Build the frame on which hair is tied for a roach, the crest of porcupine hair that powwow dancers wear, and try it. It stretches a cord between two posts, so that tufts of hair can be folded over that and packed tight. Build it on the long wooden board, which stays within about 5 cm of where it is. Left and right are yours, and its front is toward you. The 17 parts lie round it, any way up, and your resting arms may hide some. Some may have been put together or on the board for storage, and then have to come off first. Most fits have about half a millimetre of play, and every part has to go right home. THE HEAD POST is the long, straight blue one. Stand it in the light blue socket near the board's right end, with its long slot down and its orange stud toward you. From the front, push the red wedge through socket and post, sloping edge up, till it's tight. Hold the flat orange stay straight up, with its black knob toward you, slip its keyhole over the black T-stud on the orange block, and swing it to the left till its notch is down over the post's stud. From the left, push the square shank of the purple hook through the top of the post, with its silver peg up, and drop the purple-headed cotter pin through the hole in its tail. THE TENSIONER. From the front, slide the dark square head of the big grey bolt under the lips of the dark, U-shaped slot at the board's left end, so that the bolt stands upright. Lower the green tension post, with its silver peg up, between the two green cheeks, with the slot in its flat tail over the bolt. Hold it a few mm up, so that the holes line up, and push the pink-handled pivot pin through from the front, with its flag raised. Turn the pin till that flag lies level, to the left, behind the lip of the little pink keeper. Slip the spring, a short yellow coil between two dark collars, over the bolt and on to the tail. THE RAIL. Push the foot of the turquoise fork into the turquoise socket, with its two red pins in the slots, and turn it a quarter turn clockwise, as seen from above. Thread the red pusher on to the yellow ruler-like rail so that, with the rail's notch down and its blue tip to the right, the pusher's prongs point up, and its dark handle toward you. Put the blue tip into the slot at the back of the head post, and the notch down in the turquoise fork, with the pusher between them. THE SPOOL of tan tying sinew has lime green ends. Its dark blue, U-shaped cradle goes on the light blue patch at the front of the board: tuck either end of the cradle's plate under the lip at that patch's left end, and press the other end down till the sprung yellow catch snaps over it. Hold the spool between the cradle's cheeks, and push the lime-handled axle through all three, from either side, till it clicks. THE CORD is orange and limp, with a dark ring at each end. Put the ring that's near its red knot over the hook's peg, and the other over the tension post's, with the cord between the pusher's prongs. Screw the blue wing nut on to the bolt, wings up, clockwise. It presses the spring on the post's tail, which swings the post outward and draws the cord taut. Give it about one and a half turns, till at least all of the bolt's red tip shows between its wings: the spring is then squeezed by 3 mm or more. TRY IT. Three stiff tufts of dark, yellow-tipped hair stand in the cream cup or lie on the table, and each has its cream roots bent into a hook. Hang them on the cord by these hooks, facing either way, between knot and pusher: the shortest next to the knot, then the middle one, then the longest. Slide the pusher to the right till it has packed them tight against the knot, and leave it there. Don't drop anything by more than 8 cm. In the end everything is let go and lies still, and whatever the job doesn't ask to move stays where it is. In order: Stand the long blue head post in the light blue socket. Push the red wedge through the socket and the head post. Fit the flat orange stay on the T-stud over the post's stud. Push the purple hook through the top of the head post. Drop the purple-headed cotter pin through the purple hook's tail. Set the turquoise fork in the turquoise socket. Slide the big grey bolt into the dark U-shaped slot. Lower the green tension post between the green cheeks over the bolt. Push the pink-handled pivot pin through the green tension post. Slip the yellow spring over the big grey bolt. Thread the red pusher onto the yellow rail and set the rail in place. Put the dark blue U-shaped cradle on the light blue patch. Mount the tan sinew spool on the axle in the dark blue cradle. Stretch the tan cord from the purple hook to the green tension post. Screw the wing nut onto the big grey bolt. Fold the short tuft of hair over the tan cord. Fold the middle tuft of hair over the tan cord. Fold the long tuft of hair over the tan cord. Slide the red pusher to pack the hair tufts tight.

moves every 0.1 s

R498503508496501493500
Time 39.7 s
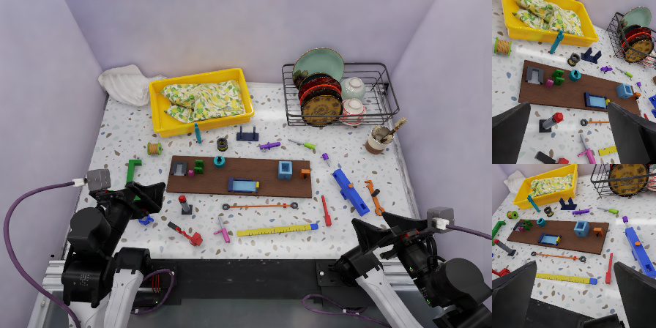C562 R572667307468510594591531527086 L441679333520519596588453491086

R497506515492502486500
R495510523488502481500
R495511528486502478500
R496513528486501478500
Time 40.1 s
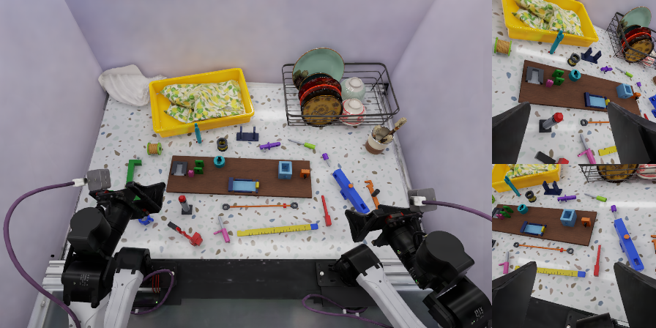C562 R571670314474529592596520521086 L441679333520519596588453491086

R499511526486501478500
R501511526486500479500
R502512526486499480500
R501515526485497481491
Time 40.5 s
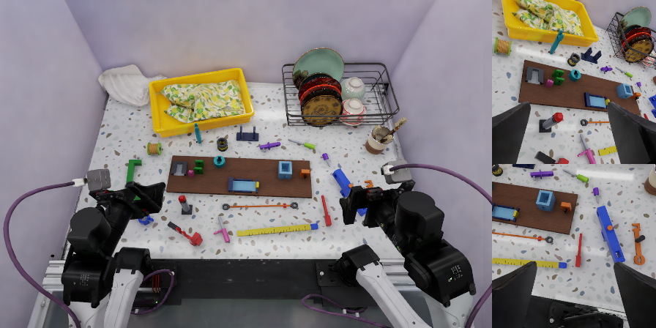C562 R571675323485550586599503515085 L441679333520519596588453491086

R502517525484496482491
R505517524483496483488
R507517524483496484494
R508519523482495485490
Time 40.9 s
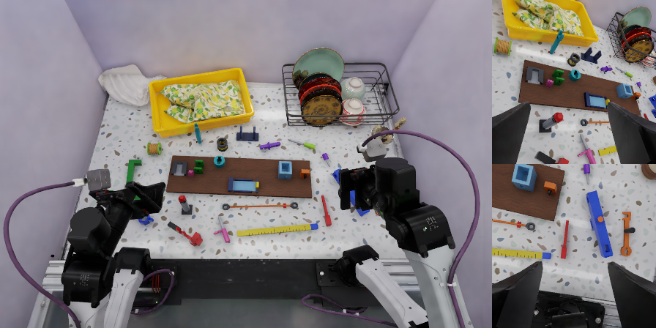C562 R572683331494569573598491517071 L441679333520519596588453491086

R508521522482494486493
R510523521481494487489
R511524520481494488493
R513525518481493490489
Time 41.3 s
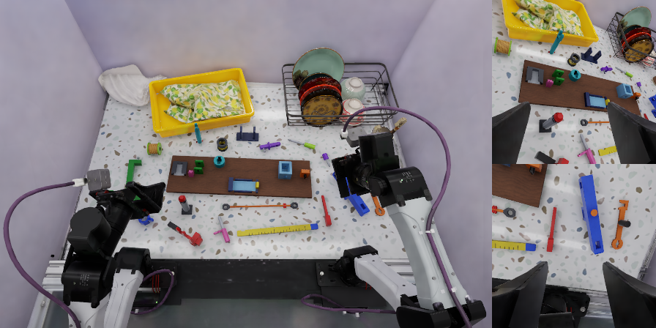C562 R575692339502584554596483523059 L441679333520519596588453491086

R514526517480493491493
R516526514480493493490
R516528514479492494494
R517531510478492495495
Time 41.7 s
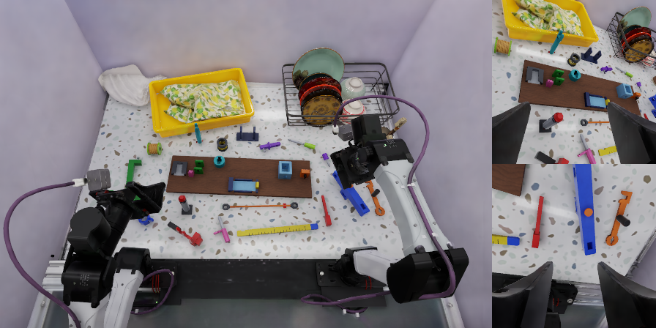C562 R580703345506594532594483531049 L441679333520519596588453491086

R517533508477491497500
R516531505478492498500
R515527502481492500500
R512521499484493501500
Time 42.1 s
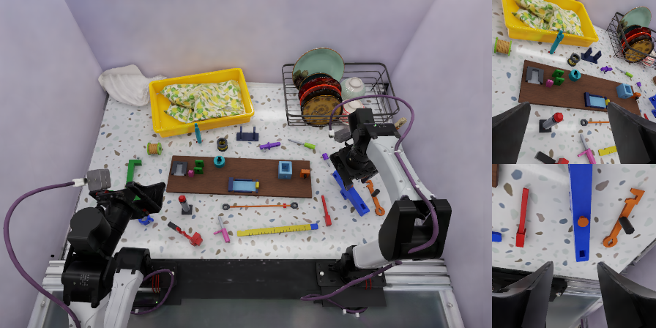C562 R585714347507599510592489538048 L441679333520519596588453491086

R508510497490494501500
R506507497492496501500
R505506497492497502500
R505507496492498502500
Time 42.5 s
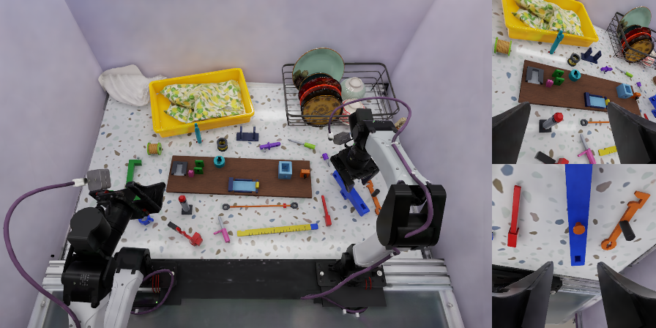C562 R587718348507600504591492541048 L441679333520519596588453491086

R505508496492499502500
R504506495493498501500
R503504496493498501500
R504504496494499502500
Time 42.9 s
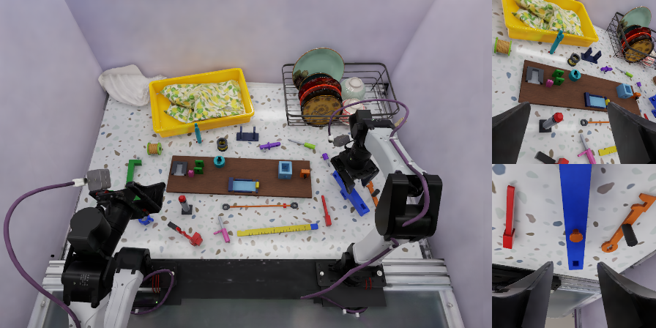C562 R588722348506600497591495541048 L441679333520519596588453491086

R504504496494499502500
R504502495495499502500
R501499495496499501500
R500497496497498501500
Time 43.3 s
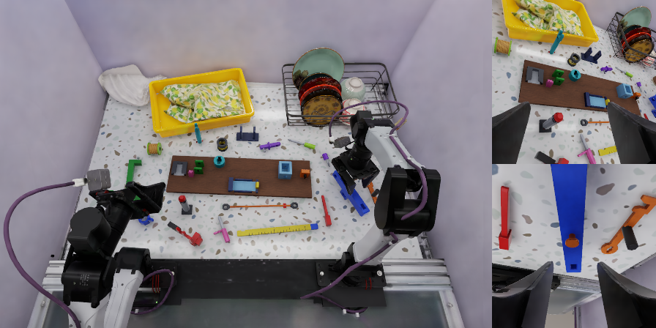C562 R589724348506600494591497541048 L441679333520519596588453491086

R500496496
R500496496
R500496495497499501500
R499496495
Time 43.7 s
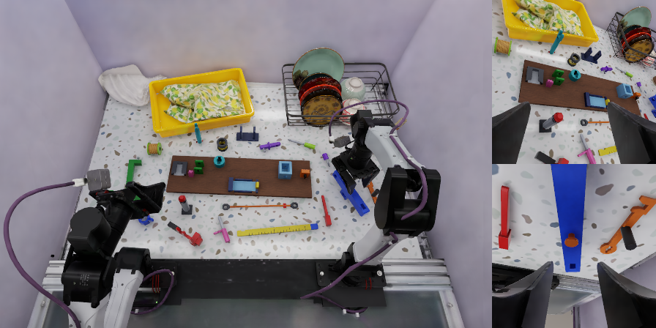C562 R590723348506600494591498542048 L441679333520519596588453491086

R499497495
R500499495
R500500496
R500500498
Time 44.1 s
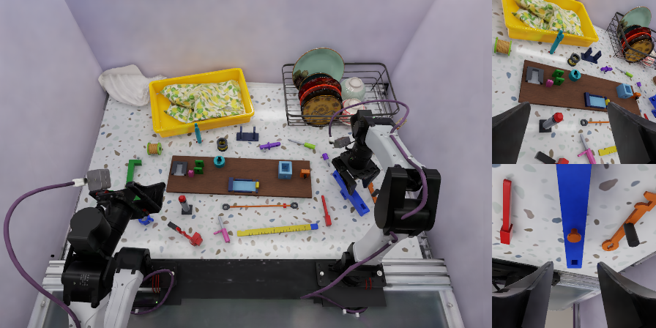C562 R589723347505600491591499542048 L441679333520519596588453491086

hold
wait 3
R501511503503500500500
R501518505505500500500
R501522506505500500500
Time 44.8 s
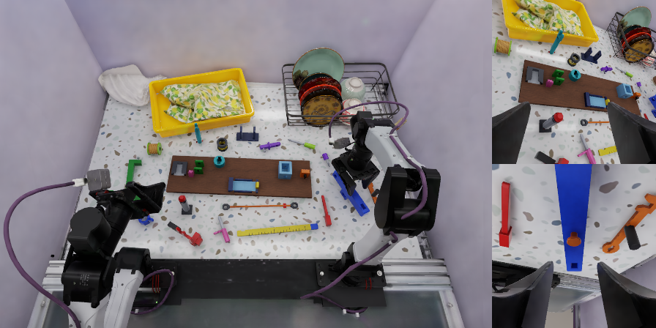C562 R589725347505600492591499542048 L441679333520519596588453491086

R501522504504500500500
R501519504504500500500
R501519502
R501516501
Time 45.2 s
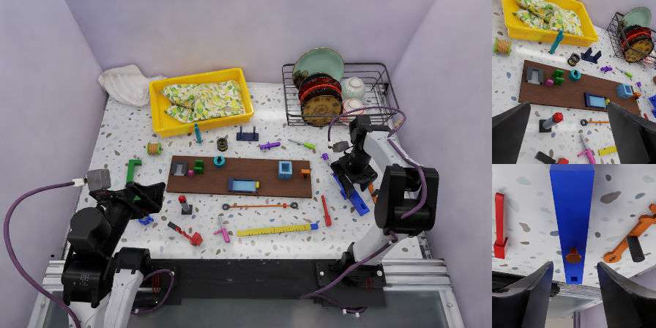C562 R590729347505600494591498542048 L441679333520519596588453491086

R501514500501499500500
R501513499500499500500
R500513496
R500514495499500500500
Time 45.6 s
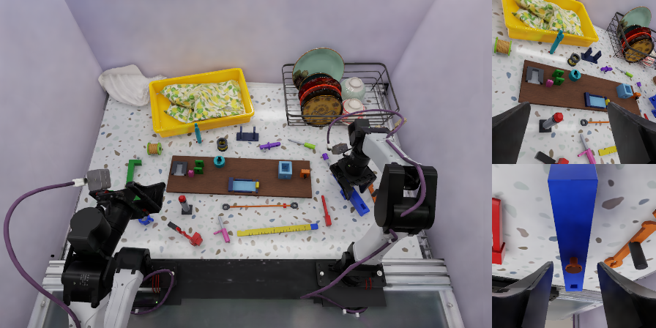C562 R590732346505600493591499542048 L441679333520519596588453491086

R500512495
R500509497
R501507499
R501505500
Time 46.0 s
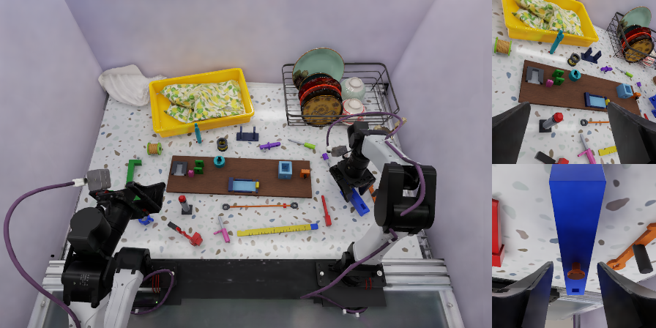C562 R590733346504600492591499542048 L441679333520519596588453491086

R501505499
R500505499
R500504499
R500502500
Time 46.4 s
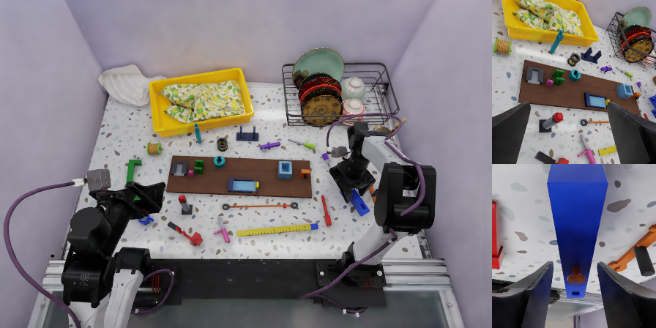C562 R590734345504600493591499542048 L441679333520519596588453491086

hold
hold
hold
R500500499499500500461
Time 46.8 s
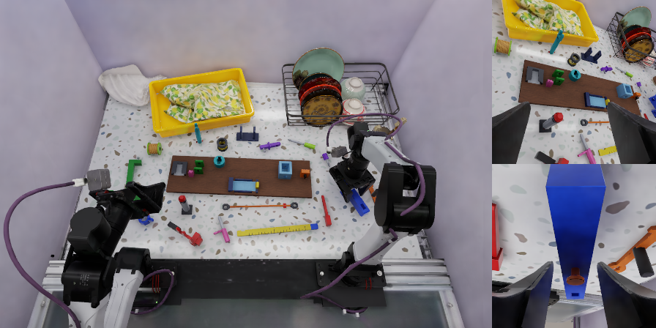C562 R590735346505600493591499542043 L441679333520519596588453491086

R500500499499500500461
R500500499499500500472
R500500499499500500487
R500500499499500500486
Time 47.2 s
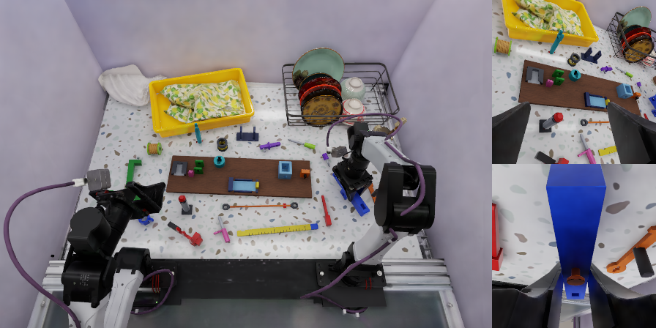C562 R590735346504600493591499542024 L441679333520519596588453491086

R500500499499500500486
hold
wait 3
R498486498499502500490
R497472496499505499490
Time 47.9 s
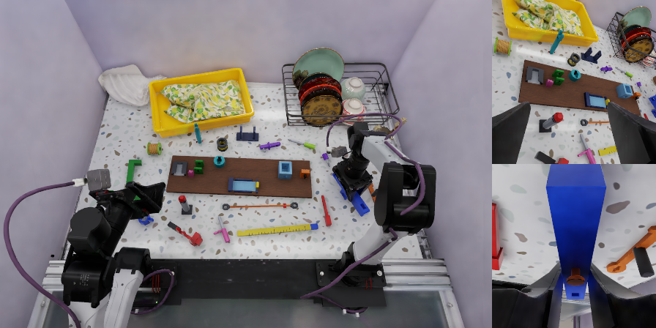C562 R590734345504600492591499542024 L441679333520519596588453491086

R488461506506508498490
R480454519515511496490
R473454528523511494490
R469453533529510494490
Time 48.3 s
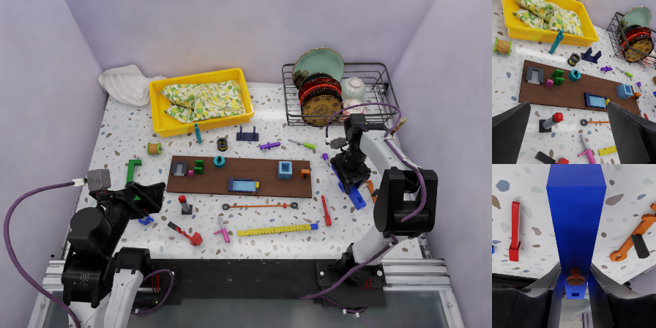C562 R584725349506600499593495537024 L441679333520519596588453491086

R470457535531508493490
R473460538533508493490
R474463542536506494490
R474463545538505495490
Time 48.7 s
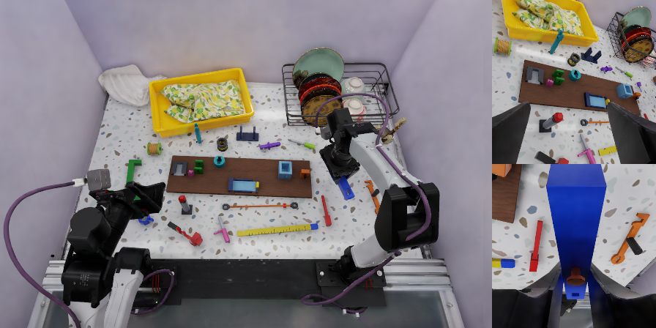C562 R577719354512598517593483534024 L441679333520519596588453491086

R474462545540504496490
R474464542540504497490
R473465540540504498490
R472464541540504500490
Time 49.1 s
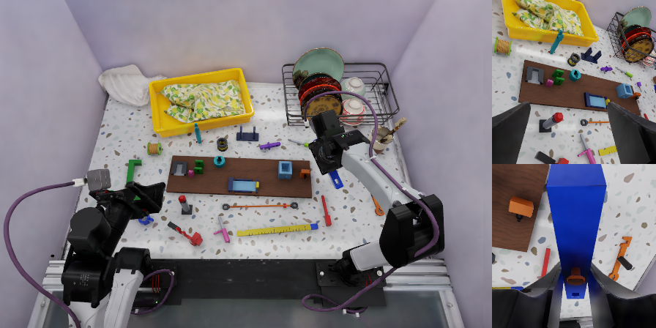C562 R568714363516588545590469530024 L441679333520519596588453491086

R470460542542505502490
R469457542543505505490
R468453539544506507490
R467450537544506510490
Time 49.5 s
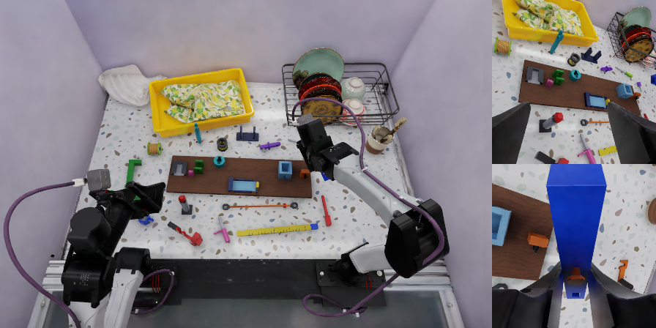C562 R559711369515574566589461524024 L441679333520519596588453491086

R466448535544507513490
R466446533545507516490
R466446529544508519490
R466445525544509522490
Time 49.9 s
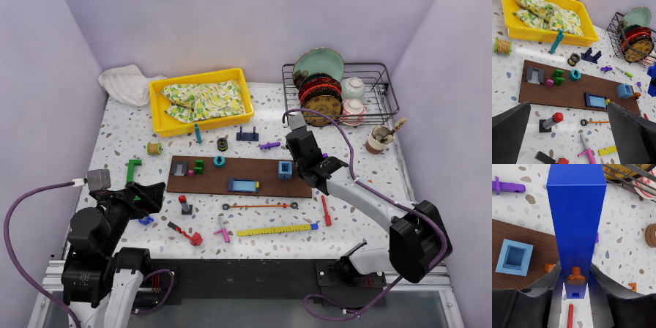C562 R551708374512558581590459515024 L441679333520519596588453491086

R467445521543509525490
R468446517542509528490
R472451511540509531490
R474456507538509533490
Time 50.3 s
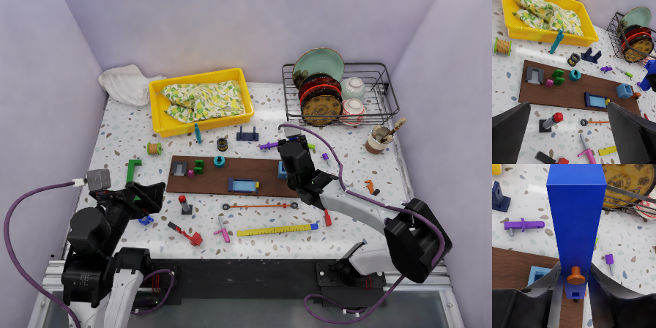C562 R542705376508534594595470503024 L441679333520519596588453491086

R478466501534508534490
R481474497530506533490
R487481494525505530490
R490480495521504527490
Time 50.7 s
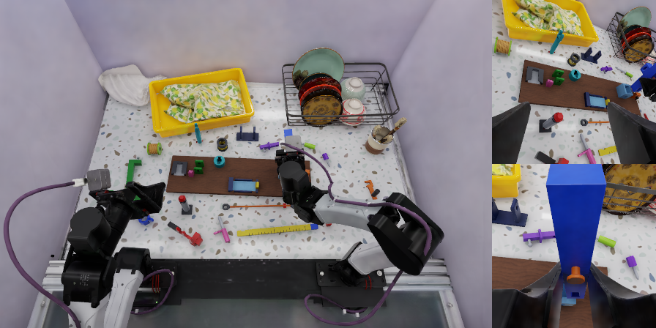C562 R538710374506520598599483498024 L441679333520519596588453491086

R492475498518504524490
R494475500515503520490
R495477501513503516490
R496482500510503513490
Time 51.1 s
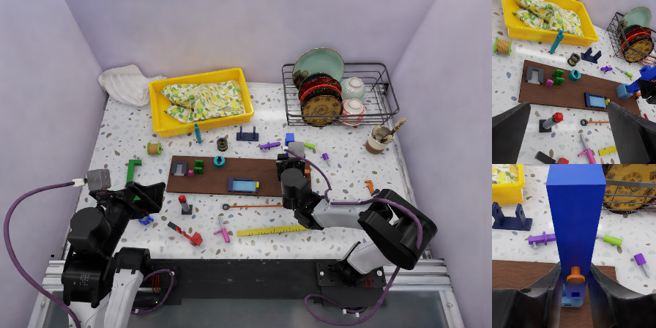C562 R537712373506515599599490496024 L441679333520519596588453491086

R495484500509502511490
R495484500508502511490
R496486499508501510490
R496489499507501509490
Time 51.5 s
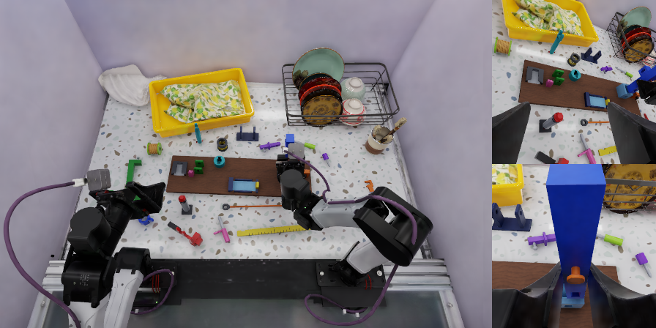C562 R537712373506514599599491495024 L441679333520519596588453491086

R497491498506501508490
R496491498505501507490
R496491498504500507490
R496491497504500507490
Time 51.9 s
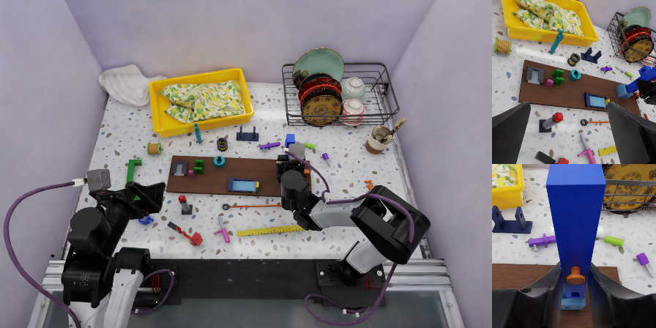C562 R537712374507513599600493494024 L441679333520519596588453491086

R496491497504500507490
R496491497504500507490
R496491497504500506490
R497491498504500506490
R497491499503500505490
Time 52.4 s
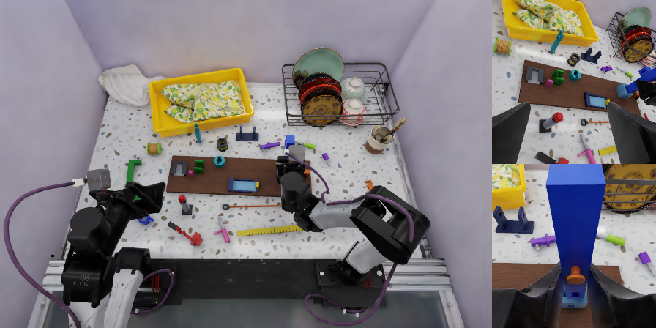C562 R537712373506512599600494494024 L441679333520519596588453491086

R498492500503501505490
R499492501503501504490
R500492501503501503490
R501492502502501502490
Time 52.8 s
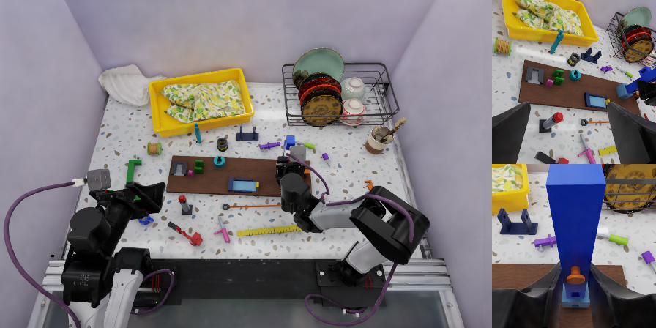C562 R536712373506511599600497494024 L441679333520519596588453491086

R501493502
R501495502
R501495502
R501495502
R501495502
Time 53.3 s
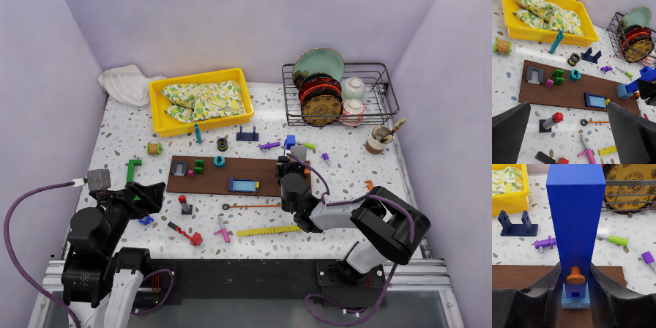C562 R536711373506510599600498494024 L441679333520519596588453491086

R500496502
R500498501
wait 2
R500499503501500501490
R501498505503500502490
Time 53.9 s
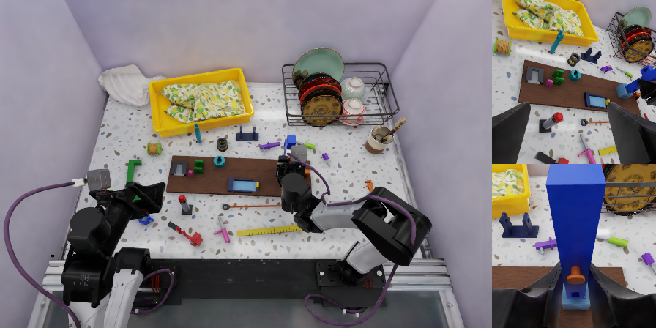C562 R536710373506510599600499494024 L441679333520519596588453491086

R501500505503500502490
R502503505
R502510502500499499490
R501514500498499497490
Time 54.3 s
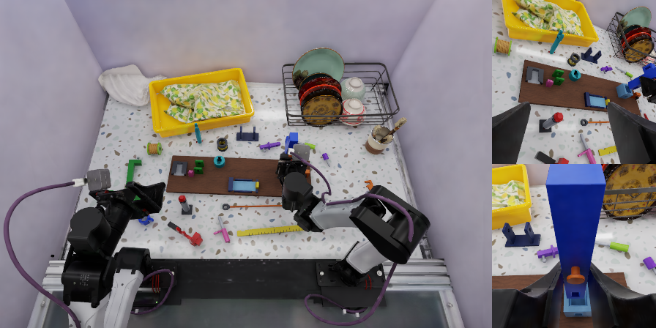C562 R536708374507506600600503493024 L441679333520519596588453491086

R501514499498499496490
R501514499497499496490
R501513499497499496490
R501513499498499496490
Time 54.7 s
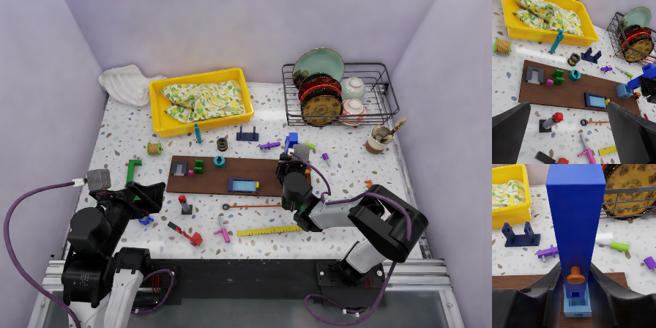C562 R536709374507506600600503493024 L441679333520519596588453491086

R501512499498499496490
R501512499498499496490
R501511498498499497490
R502507498498499498490
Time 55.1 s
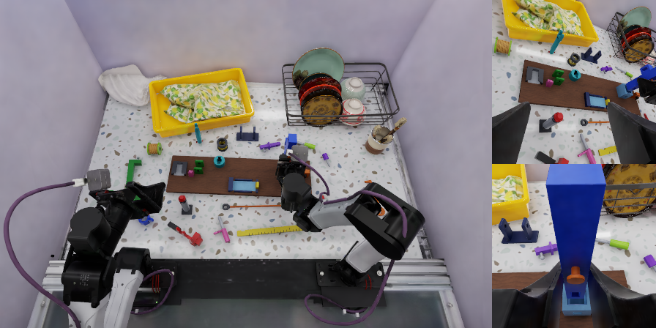C562 R537711374507508599600501493024 L441679333520519596588453491086

R501504498
R500502499
hold
hold
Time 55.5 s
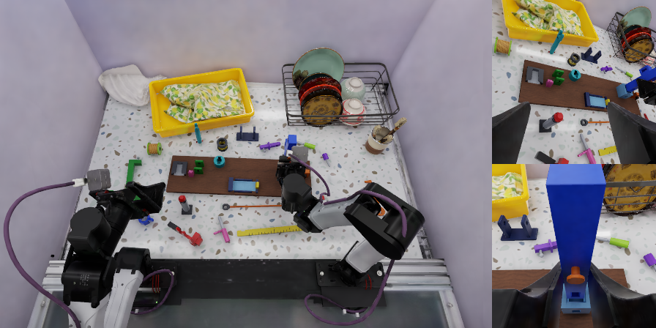C562 R537712374507508599600500493024 L441679333520519596588453491086

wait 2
R501502500
R500503500
R500505500500499499490
R500507500
R500506500
R499503500
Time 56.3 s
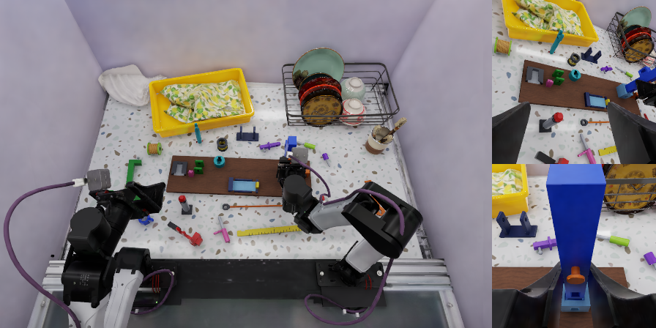C562 R537713373506508599600500494024 L441679333520519596588453491086

R499502501
R499502501
R499502501
R499502501
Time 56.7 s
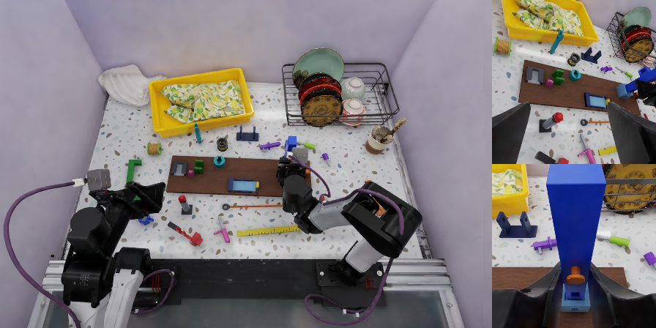C562 R537713373506508600600500494024 L441679333520519596588453491086

R499502501
R499502501
R499502500
R499502500
R499502500
R499502500
R499502500
R498502501501500501490
